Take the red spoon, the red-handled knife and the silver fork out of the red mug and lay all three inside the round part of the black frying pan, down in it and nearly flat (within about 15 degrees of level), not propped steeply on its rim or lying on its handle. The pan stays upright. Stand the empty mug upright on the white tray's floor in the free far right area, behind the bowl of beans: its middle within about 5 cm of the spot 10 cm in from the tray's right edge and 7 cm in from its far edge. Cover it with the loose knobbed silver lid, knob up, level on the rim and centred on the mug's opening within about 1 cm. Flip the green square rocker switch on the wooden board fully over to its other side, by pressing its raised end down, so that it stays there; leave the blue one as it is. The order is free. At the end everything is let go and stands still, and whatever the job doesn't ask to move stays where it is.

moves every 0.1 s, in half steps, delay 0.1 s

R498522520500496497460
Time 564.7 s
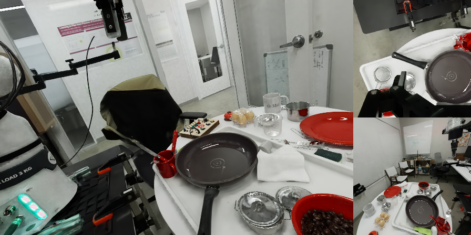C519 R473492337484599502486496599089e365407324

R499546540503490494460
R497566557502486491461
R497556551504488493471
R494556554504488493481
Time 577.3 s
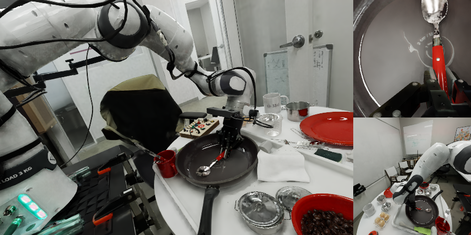C519 R514610398452581468445500584017e461481378

hold
hold
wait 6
R499496499501502501515
R499496499501502501515
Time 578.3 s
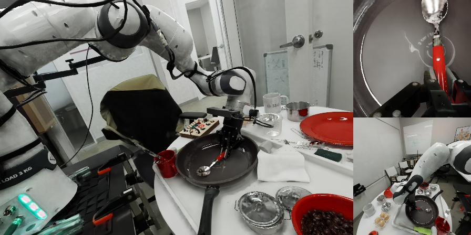C519 R515609398452582468445501584017e461481378

R497498497501500501515
R497498497500500503506
R490468499500508503514
R484440499500514503514
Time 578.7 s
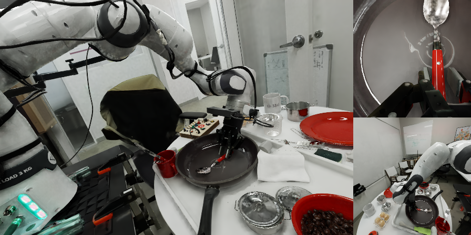C519 R514609398452581468446500584033e461480378

R460428502501522501512
R436426504500528500500
R415434504500530500500
R403450506500530500500
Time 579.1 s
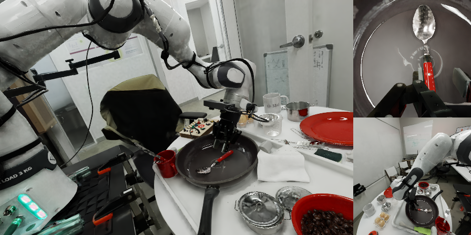C519 R509599399446581474456499590046e460469377

R396460508499530499500
R398466508500528497500
R401468507498528496500
R403464509498528496500
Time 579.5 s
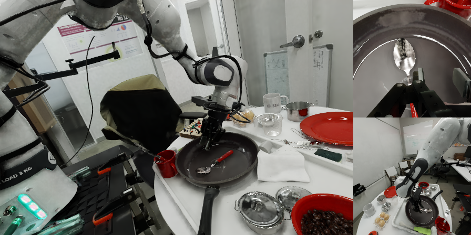C519 R496594400442579481468499595046e456456377

R408464509500528494500
R408464509500528494500
R408462509500528494500
R413464510500528494500
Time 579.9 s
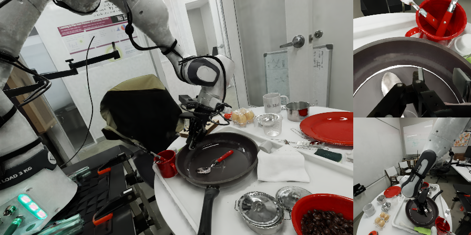C519 R480589401439579490483500599046e451444375

R413464510500528494500
R413464510500528494500
R417464508500528494500
R417464508500528494500
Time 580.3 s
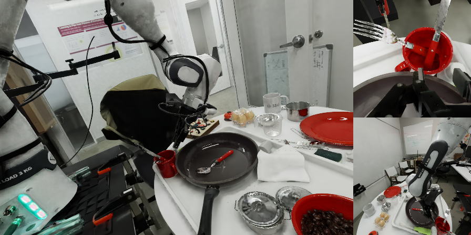C519 R468585402438579498496500600046e446435372

R421464509498528493500
R428466510498526493500
R440470510498522493500
R464478507498514493500
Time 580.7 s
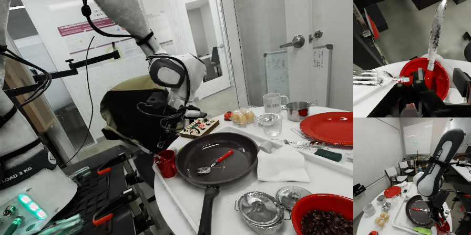C519 R454579403438578507511500599046e439427369

R473486508498512493500
R481494509500512494500
R481498512500512494500
R484500512500510494500
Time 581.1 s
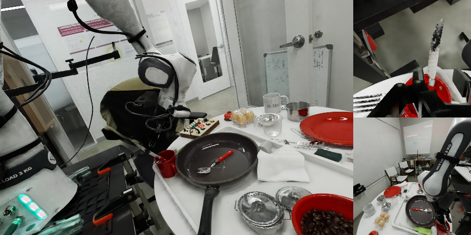C519 R449578403438578510516500599046e436423367

R488500510498508493500
R492500512498508493500
R494498513498508493500
R492498515500508494500
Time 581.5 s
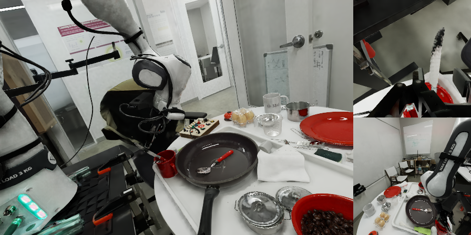C519 R445578403439578512520500598046e435422367

R496498513500506494500
R502500513500504494500
R509500511500502494500
R512500511498500493500
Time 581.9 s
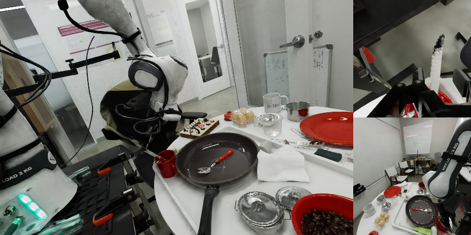C519 R443577403439578514522500597046e434421366

R513502512498500493500
R513502512498500493500
R510500509
R507500507
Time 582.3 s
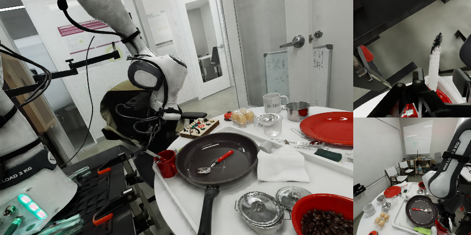C519 R444577404441579514523500597046e433421366

R506500503
hold
hold
hold
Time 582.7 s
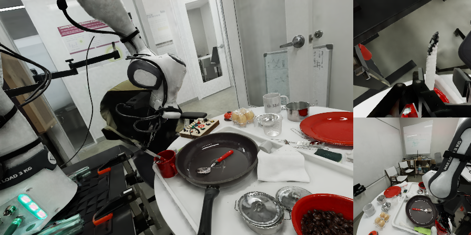C519 R444577405442580514523500597046e433421367

hold
R484526499500496500500
R466550502500492500500
R455566502501490501500
R455568502500492503500
R462560503
